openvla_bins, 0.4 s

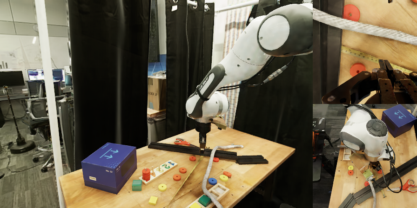R 235 242 887, 4 97 24, -22 24 -95, 0. Camera 537, -2 -97 -24

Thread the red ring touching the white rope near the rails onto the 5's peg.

177 137 149 129 147 132 0
